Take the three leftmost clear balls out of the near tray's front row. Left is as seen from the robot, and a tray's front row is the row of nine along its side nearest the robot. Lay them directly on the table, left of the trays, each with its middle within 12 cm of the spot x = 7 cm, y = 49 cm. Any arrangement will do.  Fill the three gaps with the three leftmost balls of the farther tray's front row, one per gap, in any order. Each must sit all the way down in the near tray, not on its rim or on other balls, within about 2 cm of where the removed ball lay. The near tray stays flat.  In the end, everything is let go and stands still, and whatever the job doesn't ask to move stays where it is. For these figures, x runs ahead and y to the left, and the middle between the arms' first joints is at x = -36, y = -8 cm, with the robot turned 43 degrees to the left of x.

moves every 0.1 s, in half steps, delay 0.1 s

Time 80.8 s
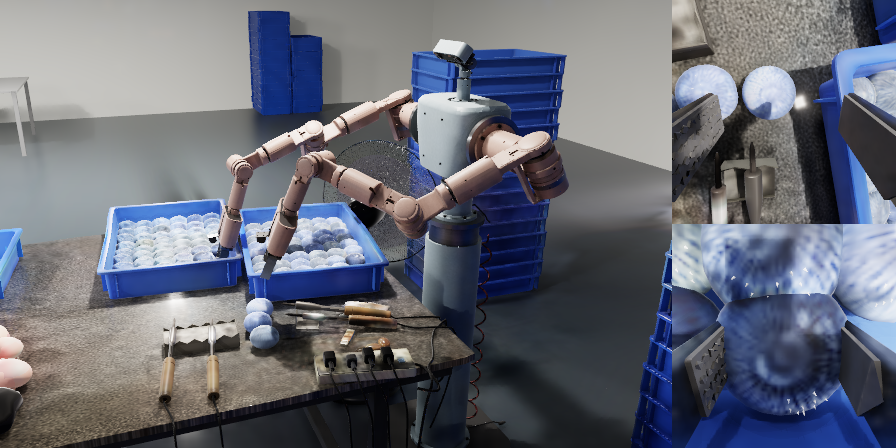C520 R404709720472596493474500597053e482606764 L452677644464592516497482598072e544621605

R500500500500500500495
R500500500500500500506
hold
hold
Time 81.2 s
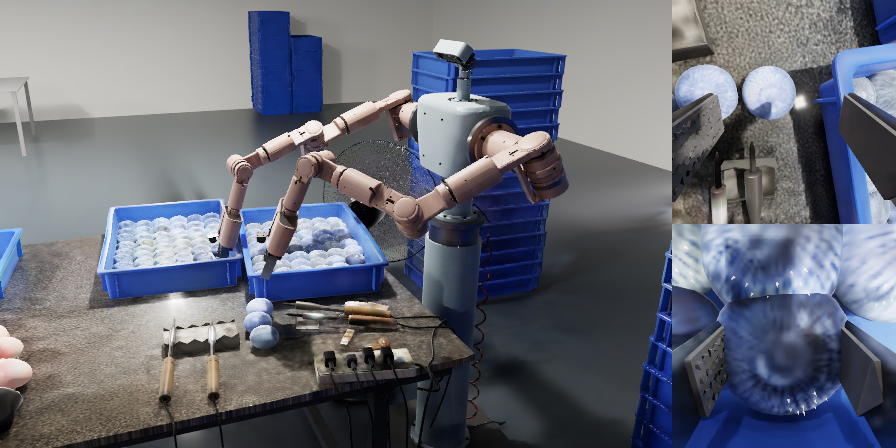C520 R404709720472596493474500597053e482605764 L452677644464592516497482598072e544621605

hold
R498466499
R498430499
R494400500
R492386504
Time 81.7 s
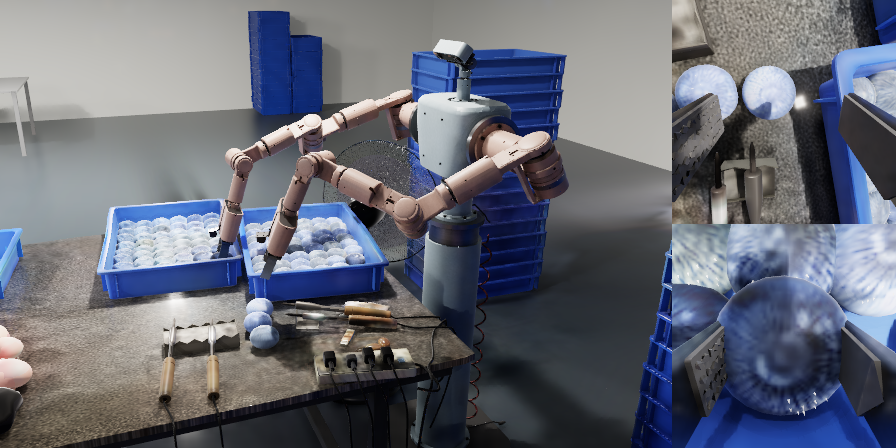C520 R405702719473596493474500597053e481598766 L452677644464592516497482598072e544621605

R517398500
R543412499
R555418501
R556418499
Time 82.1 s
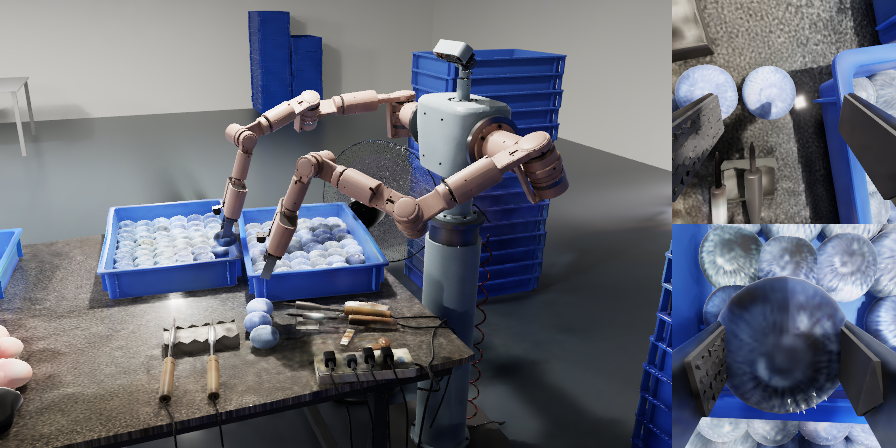C520 R411683719473596493475500597053e479581773 L452677644464592516497482598072e544621605

R530448500
R504480501
hold
hold
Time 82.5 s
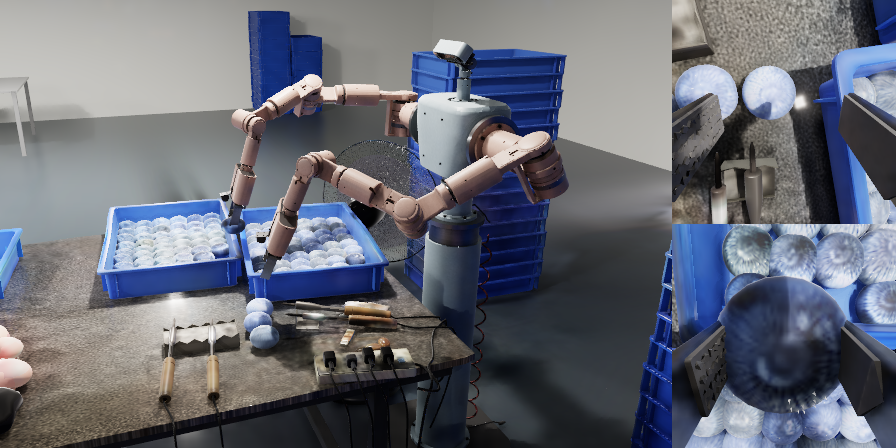C520 R417673718472596492474500597053e480570777 L452677644464592516497482598072e544621605

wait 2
R505502498e500498500
R518504492499502497500e501498498
R538508484500502496500e502496494
R556512476502502494500e506496489
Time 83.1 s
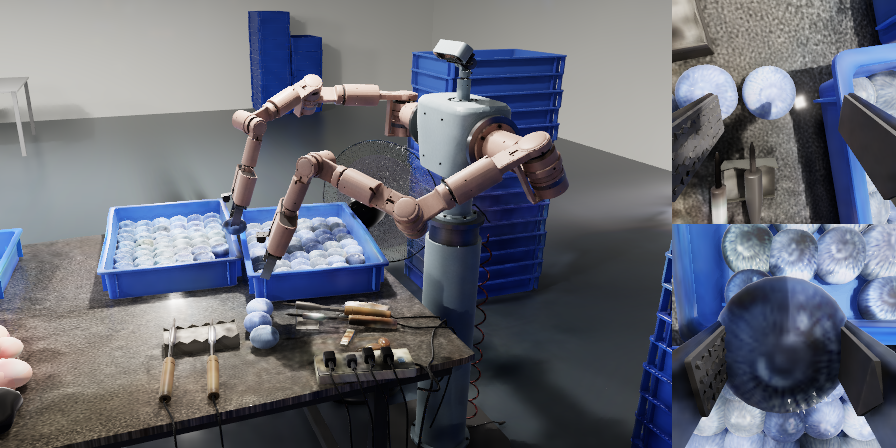C520 R419675718473596493476500597053e480570777 L452677644464592516497482598072e544621605

R573514469503502492500e508494484
R587514466503502492500e510492480
R600514465505502493500e512490479
R611512466505500493500e513490477
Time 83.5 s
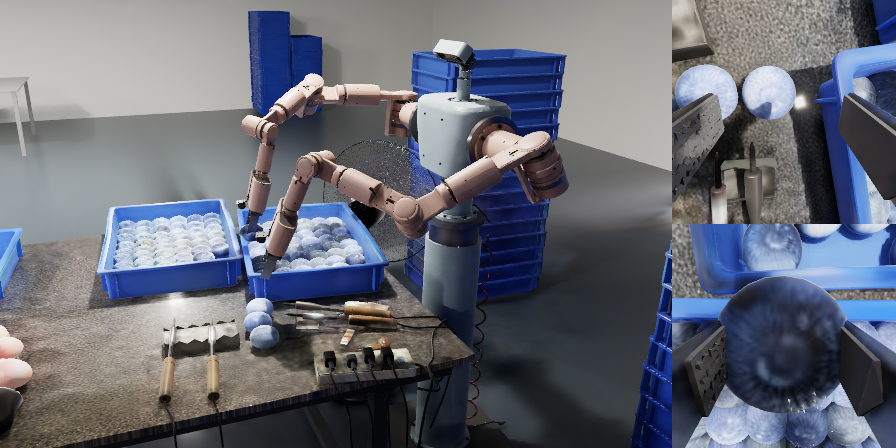C520 R435678712478597495479500598053e482569774 L452677644464592516497482598072e544621605

R618512469505500493500e513488475
R621508472506500496500e517488472
R623506477505500498500e517488470
R626504483504500500500e519488471
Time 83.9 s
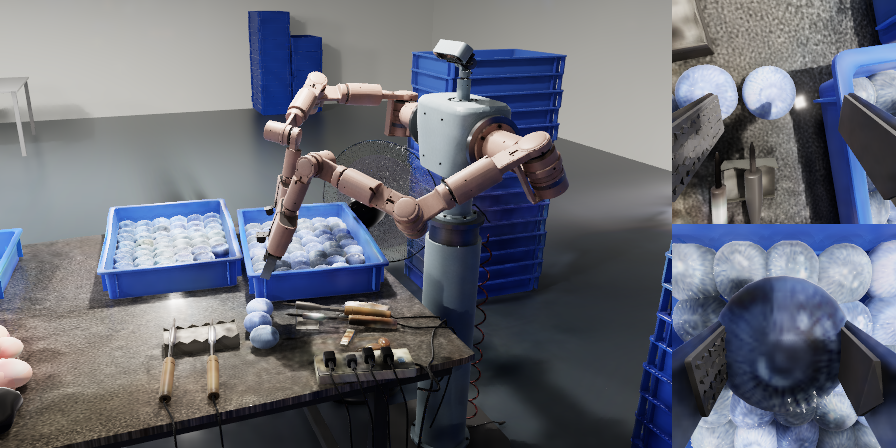C520 R459680706481598499482498598053e485566769 L452677644464592516497482598072e544621605

R623502490504500500500e519488471
R619498495504498501500e519488471
R613496499503498503500e521488472
R606494501500498504500e521488472
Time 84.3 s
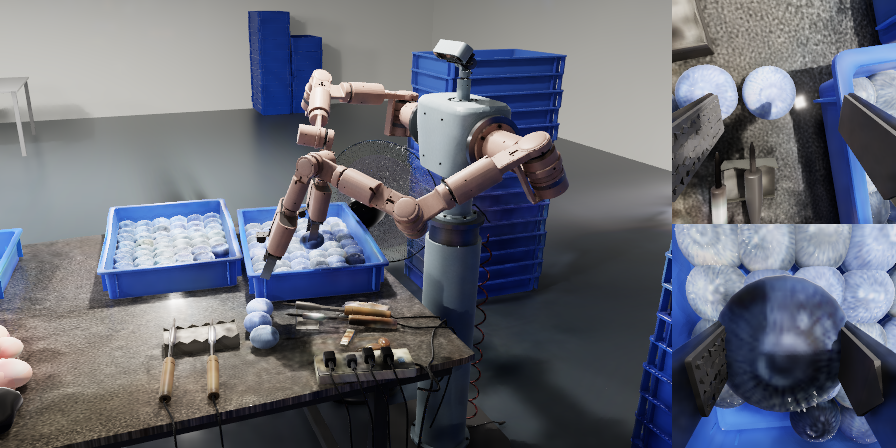C520 R483681705481598502484495599053e488564763 L452677644464592516497482598072e544621605

R599492504499498504500e520488475
R590490510498496506500e519490477
R581490511498498506500e519490477
R573490510497498503500e518492479
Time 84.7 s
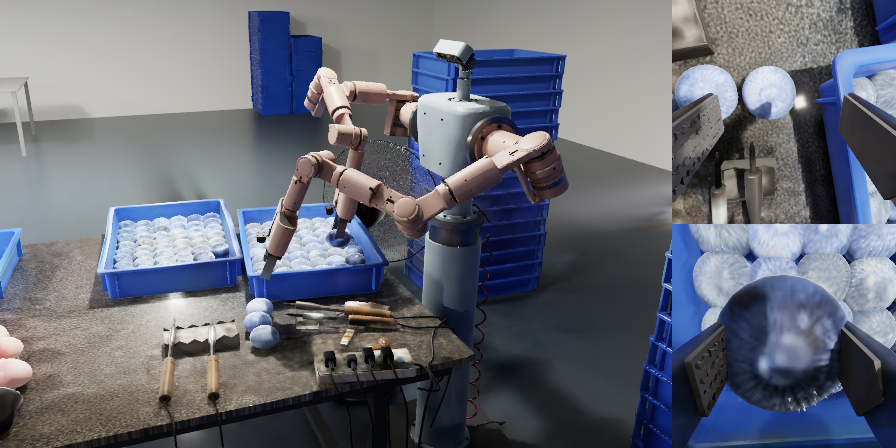C520 R503679706478598501485496599053e492562758 L452677644464592516497482598072e544621605

R563492508495496502500e517492483
R550492508495498502500e514494486
R540492508497498503500e511496487
R530494507e509498488
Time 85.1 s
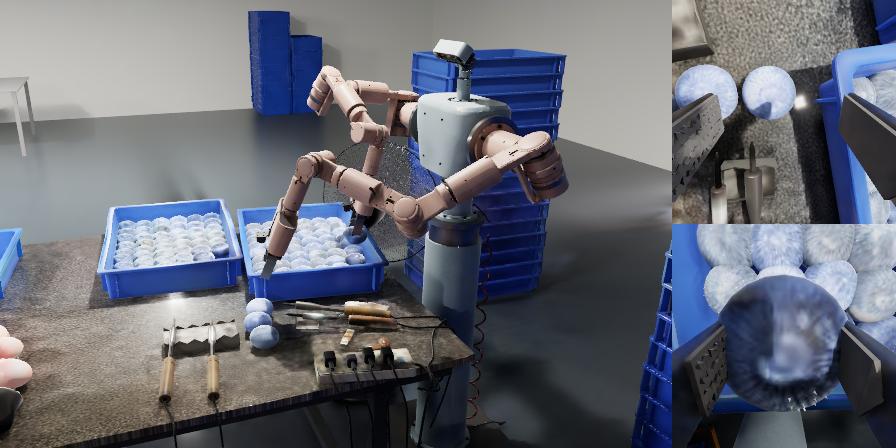C520 R515678708476597498485499599053e495560755 L452677644464592516497482598072e544621605

R518498502e507498494
R506500500e503498499
hold
hold
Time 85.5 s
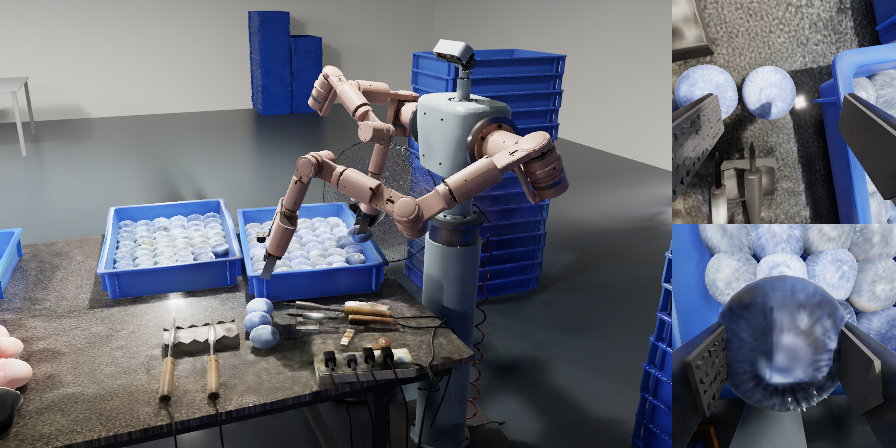C520 R518677709476597497484499599053e497561753 L452677644464592516497482598072e544621605

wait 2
R500536500e499522487
R503606499e502566460
R508622501500496500500e504578455
R509568503e503544475
R506518500
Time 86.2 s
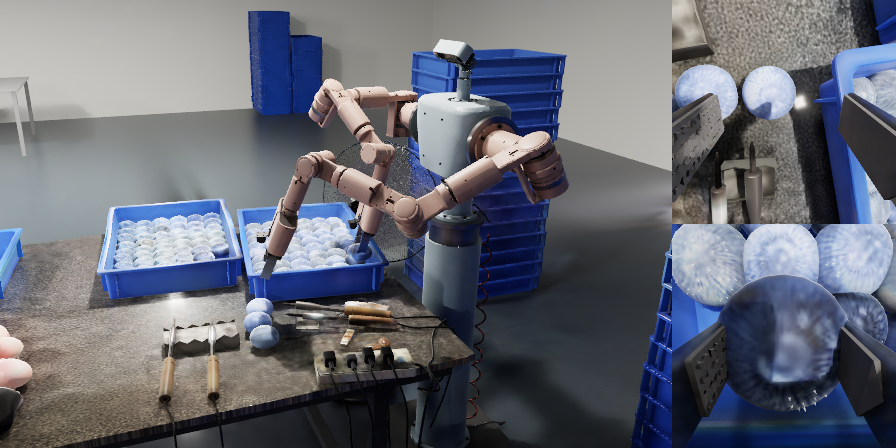C520 R519694709475597497483499598053e497570748 L452677644464592516497482598072e544621605

hold
hold
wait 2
R500512500
R501522498
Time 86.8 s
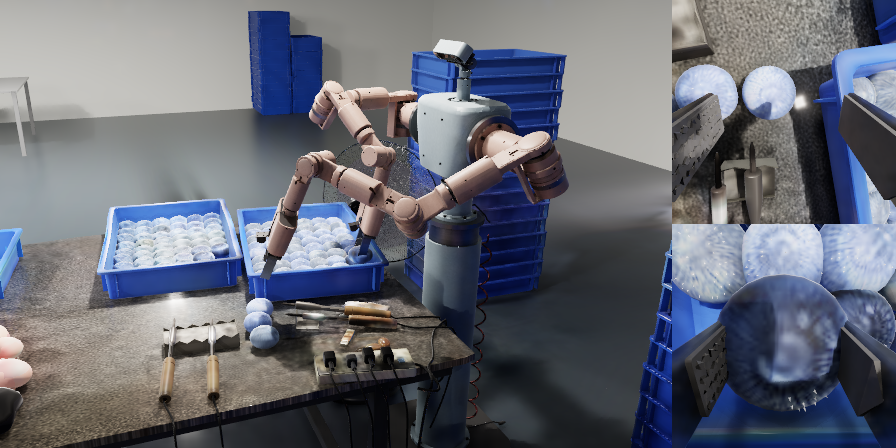C520 R519695709475597496482499598053e497572747 L452677644464592516497482598072e544621605

R501526498
R501528498e487542500
R503528499e484550503
R504530500
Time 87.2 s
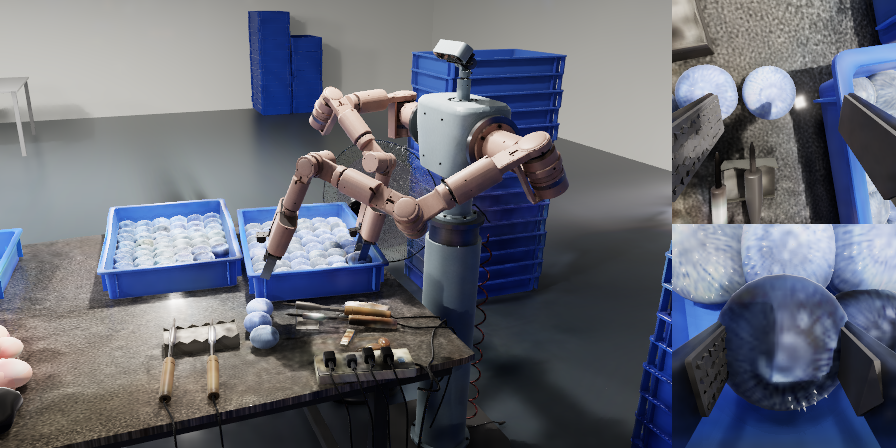C520 R519700708475597496482499598053e497577746 L452677644464592516497482598072e544621605

R504526500
R502522501
R502520501e487538506
R500520500e484544509
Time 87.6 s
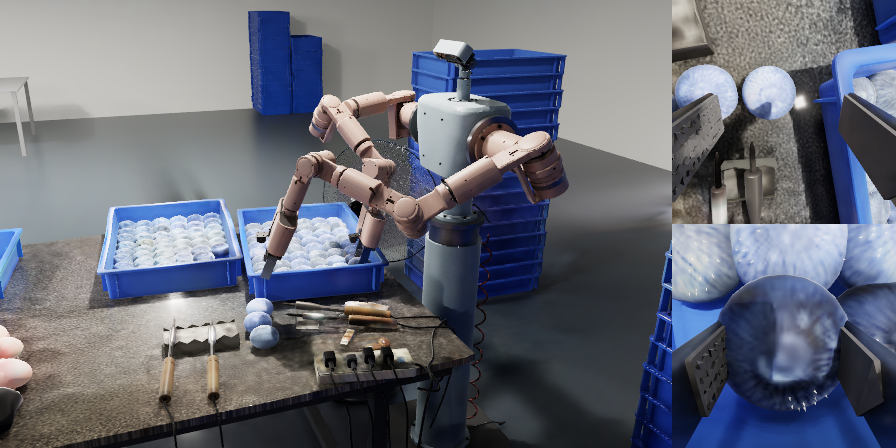C520 R519705708475597496482499598053e495583745 L452677644464592516497482598072e544621605

R502520505
R501516509
R498508510
R496502511e486522516
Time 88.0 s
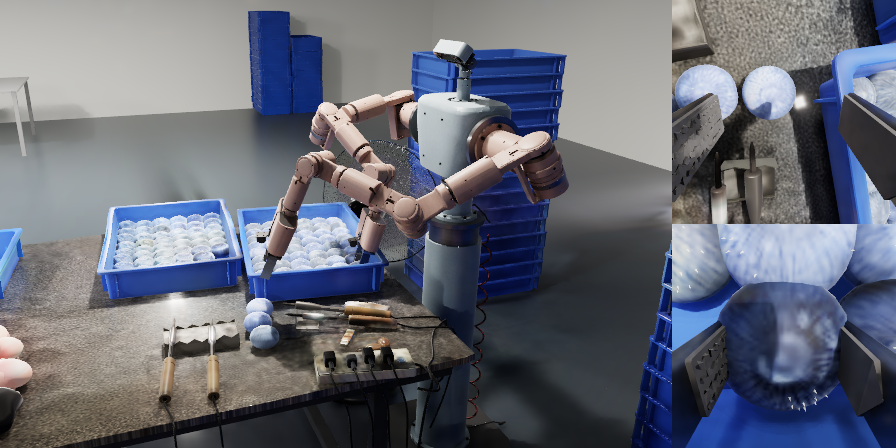C520 R518708708475597496482499598053e493589747 L452677644464592516497482598072e544621605

R498500512e482526519
R500502511
R501502503500502500518
R500500494500502500518
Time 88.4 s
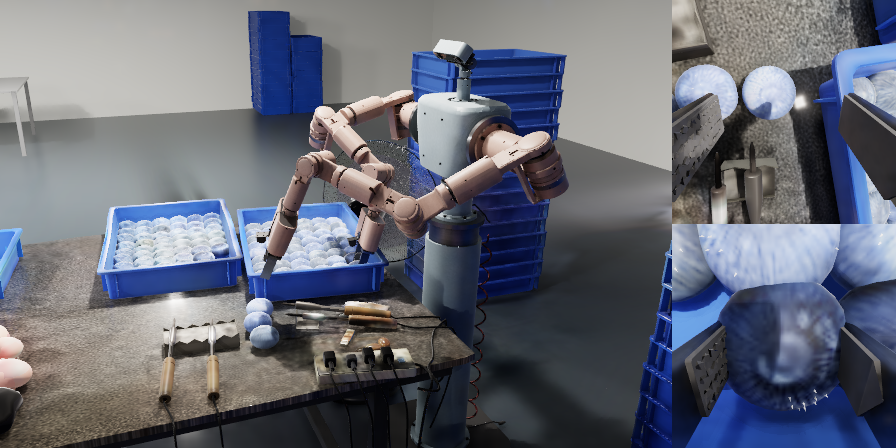C520 R518708710475597496483499598057e491592749 L452677644464592516497482598072e544621605

R500492494500500500508e493508506
R501482498e492504510
R502480501
R500480500
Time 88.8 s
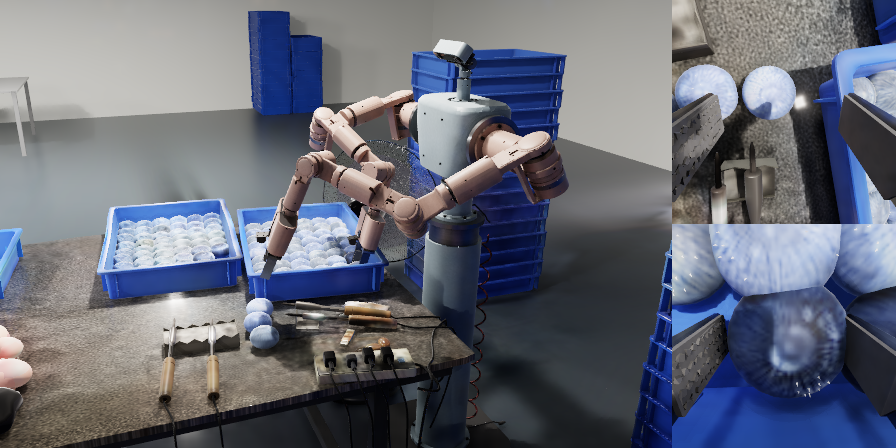C520 R518706710475597496483500599070e490592750 L452677644464592516497482598072e544621605

R500478500
R498478499
R497460501
R496442500
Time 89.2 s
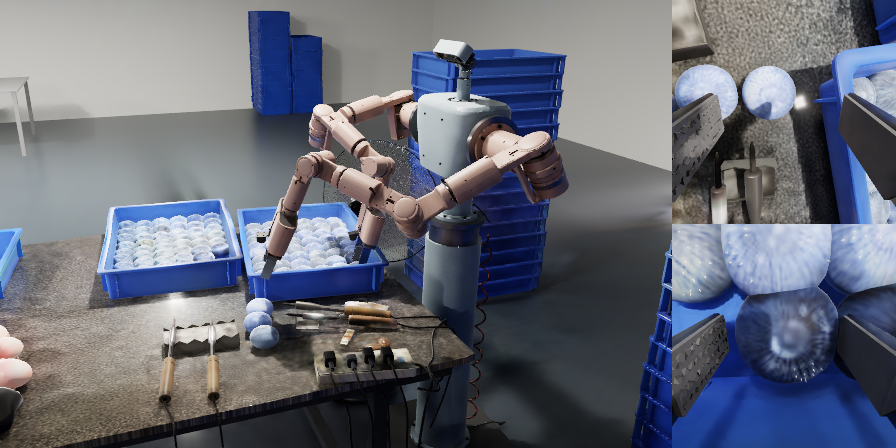C520 R519702710475597496483499599070e490589751 L452677644464592516497482598072e544621605

R494434498
R494434498
R477438498e503426520
R461442496e502420529
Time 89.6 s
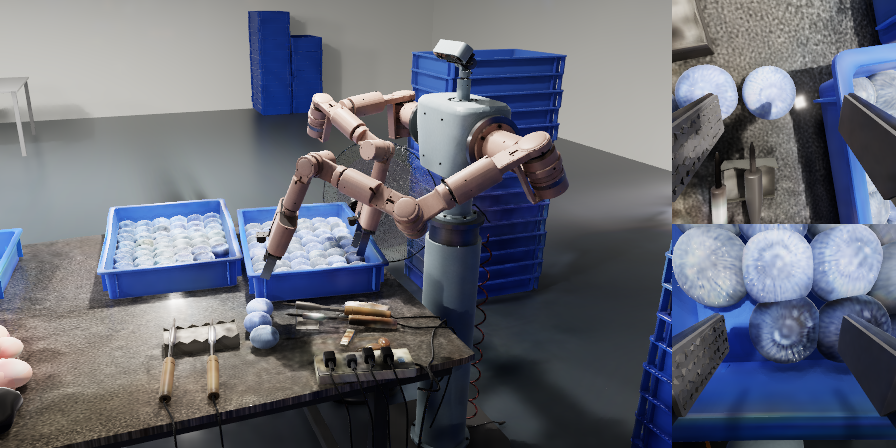C520 R518689710475597496482499598070e489580754 L452677644464592516497482598072e544621605

R452442497
R452442497
R471466498e502460522
R490490498e507474505
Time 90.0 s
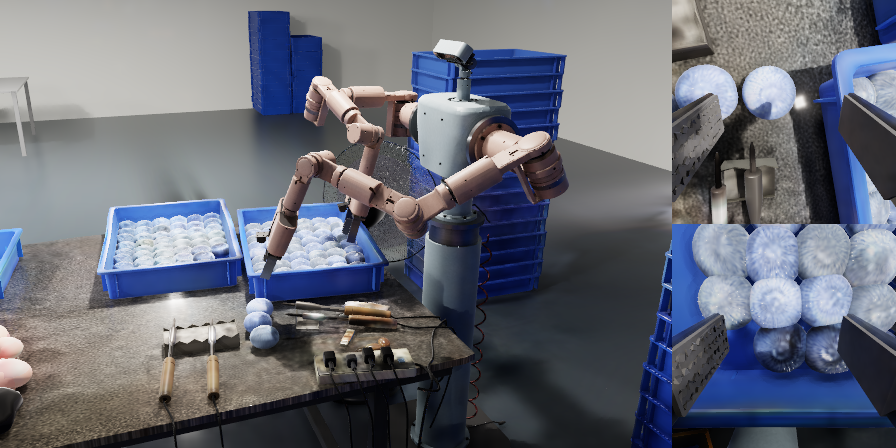C520 R509678709475597496482499598070e489568760 L452677644464592516497482598072e544621605

hold
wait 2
R500500500e499500502
R494502498501500498500e496502505
R488504498501500496500e495504509
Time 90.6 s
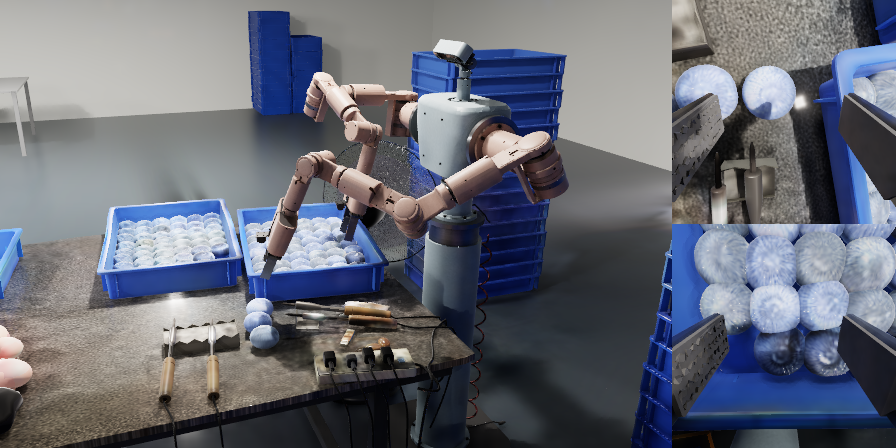C520 R508677709475597496483499598070e489566761 L452677644464592516497482598072e544621605

R482506496502500494500e491504512
R477508494503498492500e489506513
R469510491503498491500e487508517
R463512491502498488500e486510520
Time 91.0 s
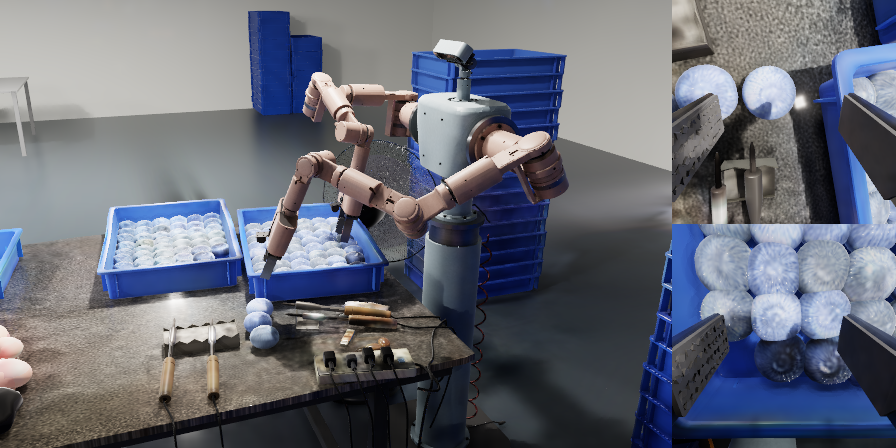C520 R504678708479598498480498598070e488566763 L452677644464592516497482598072e544621605

R457512490500500487500e483512522
R449512488500500489500e483514523
R442512485498498489500e483516523
R433512484494498487500e481514527
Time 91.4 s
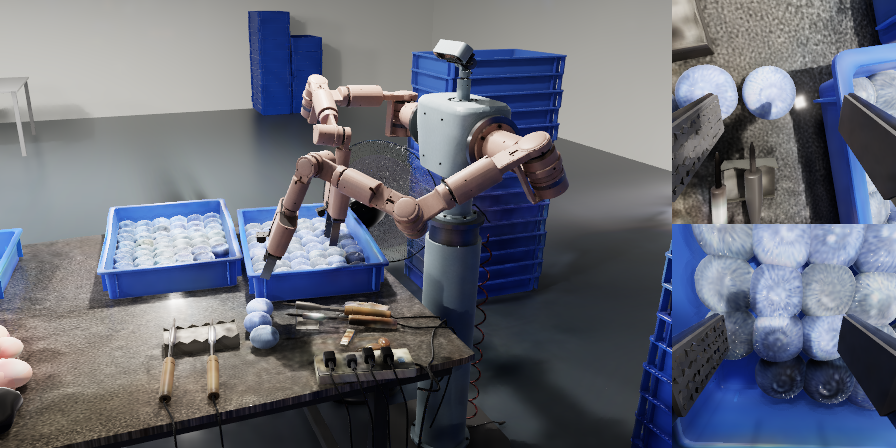C520 R495681705487599498477499597070e484569767 L452677644464592516497482598072e544621605

R425510485492500488500e482514532
R416508486490500492500e482516532
R409506488489498494500e483518530
R398504492487498495500e484518532
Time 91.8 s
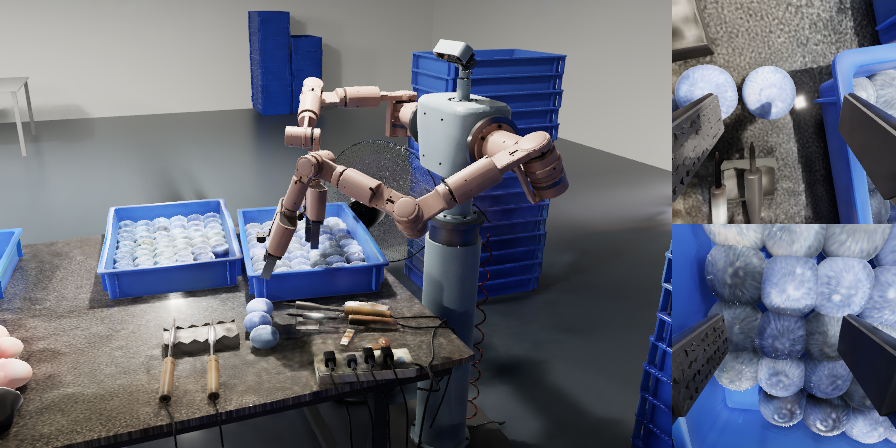C520 R479682702495600492473507596070e481572773 L452677644464592516497482598072e544621605

R391502496486500497500e484516532
R386500503485500501500e486516531
R384498508486500503500e486516531
R379496515486500508500e488516532
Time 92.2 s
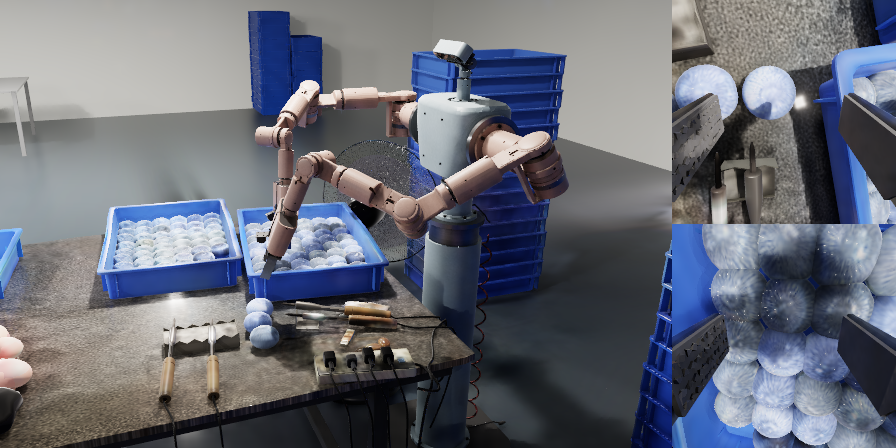C520 R457682701496598482470516594070e478575779 L452677644464592516497482598072e544621605

R381496522486500510500e489516530
R385494528488500510500e489514530
R389492534490502511500e491514524
R398490535491502512500e494512523
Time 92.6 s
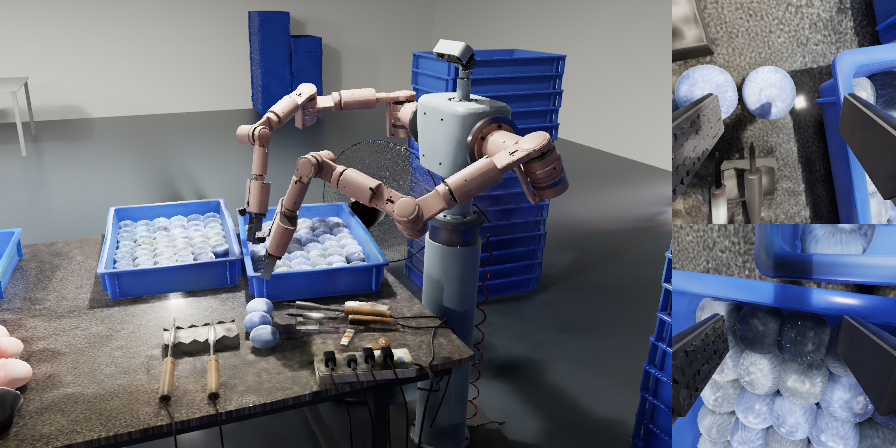C520 R433681705489596472466523591070e476578785 L452677644464592516497482598072e544621605

R408490536493502512500e495510519
R424492534494502511500e496508518
R438492528495500507500e497508514
R456494522498500506500e497506509
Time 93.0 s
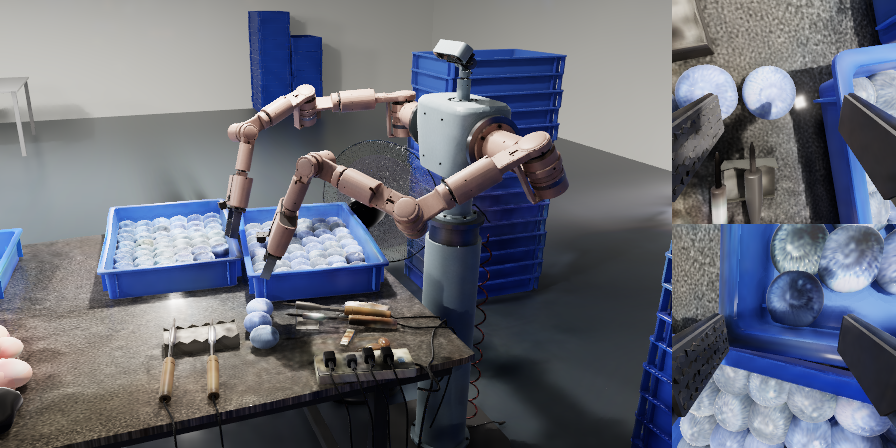C520 R416678711482593468464524590070e475580789 L452677644464592516497482598072e544621605

R475498514e498504506
R491500507e499500504
R497500501
hold
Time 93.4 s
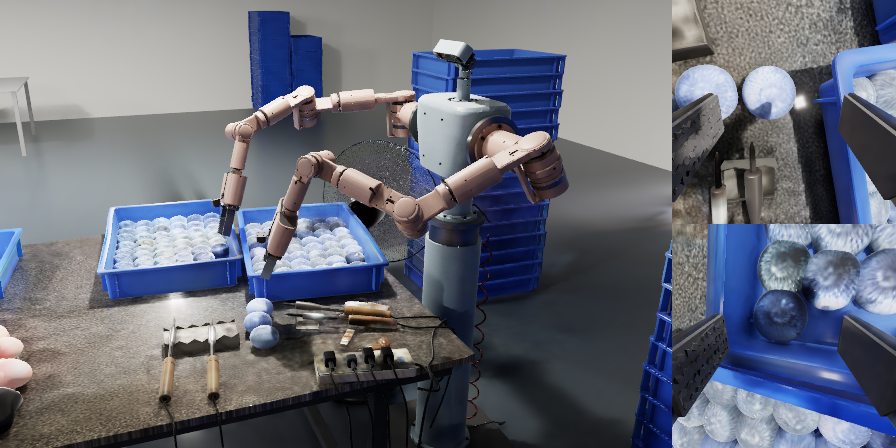C520 R411678714480592467464524590070e474581790 L452677644464592516497482598072e544621605

hold
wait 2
R500512496
R500524494
R501528492
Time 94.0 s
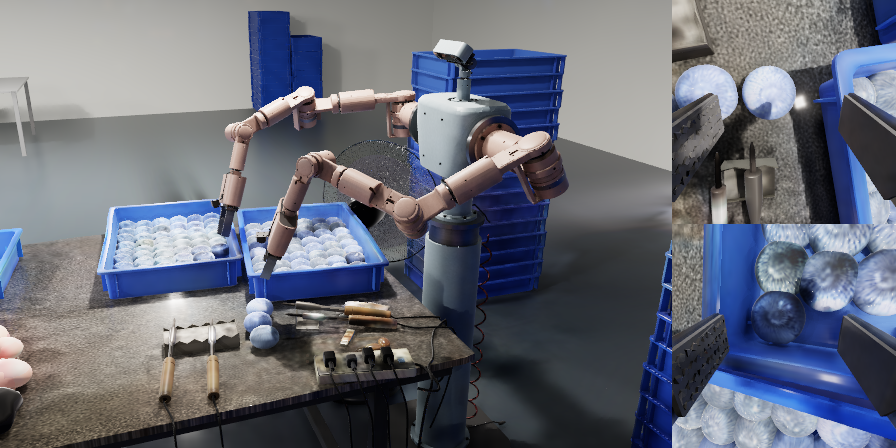C520 R410679714480592467464524590070e474582789 L452677644464592516497482598072e544621605

R500524494498502499500
R498522493
R498524493
R498522493
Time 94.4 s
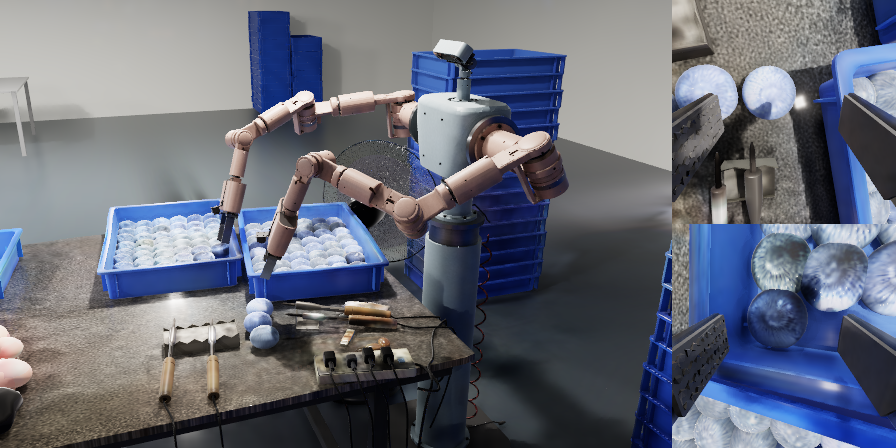C520 R410684713480592467465525590070e474585788 L452677644464592516497482598072e544621605

R500520494e504506484
R500518496e503504486
R499516497
R500514496498500499500
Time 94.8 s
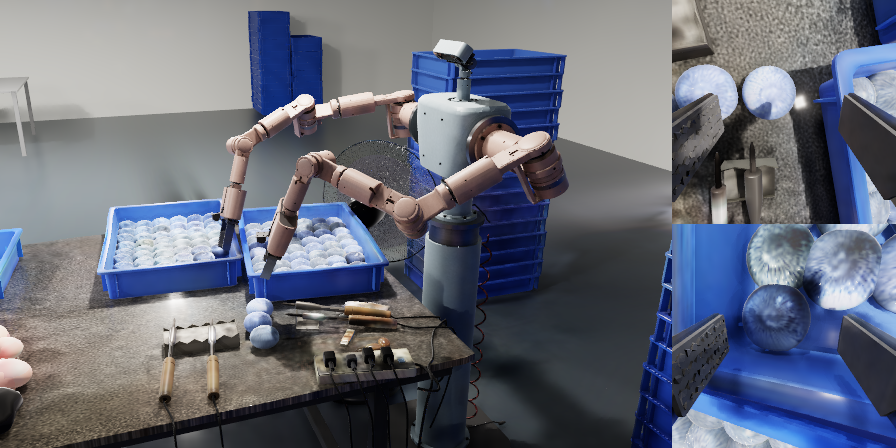C520 R410689711480592467465525590070e474588785 L452677644464592516497482598072e544621605

R500514496
R500512496
R500510496
R499510497
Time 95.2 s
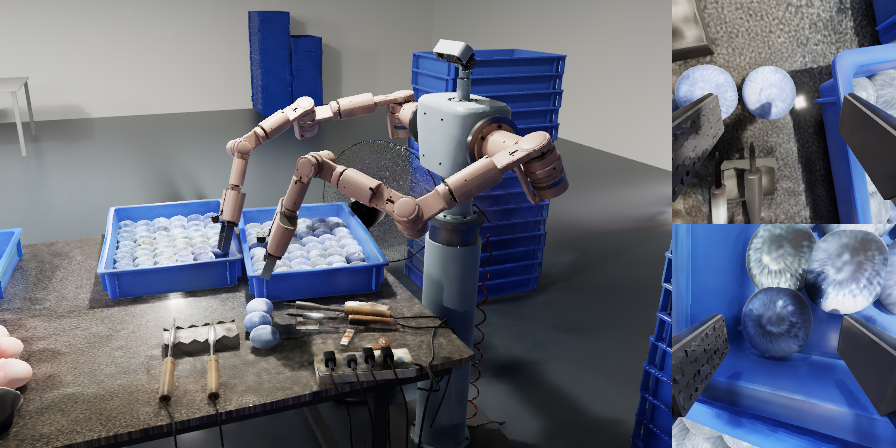C520 R410691711480592466465526590070e474589784 L452677644464592516497482598072e544621605

R499510497
R499508497
R501506498
R501506498
